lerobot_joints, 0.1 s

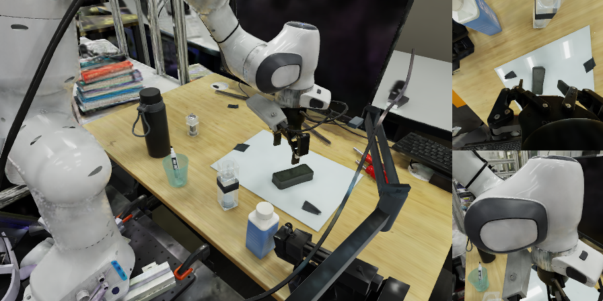R joints -2 11 -13 -133 4 145 4, 505 -142 131, 0 -1 -100, 41 91 -1, 87. Camera -95 -460 645, 59 53 -60, 67 -74 0
{"j1.pos": -2.2, "j2.pos": 10.8, "j3.pos": -13.1, "j4.pos": -133.1, "j5.pos": 4.1, "j6.pos": 144.8, "j7.pos": 4.1, "grip.pos": 100}

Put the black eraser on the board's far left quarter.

{"j1.pos": -3.4, "j2.pos": 24.9, "j3.pos": -11.5, "j4.pos": -122.5, "j5.pos": 9.4, "j6.pos": 147.1, "j7.pos": 0.8, "grip.pos": 100}
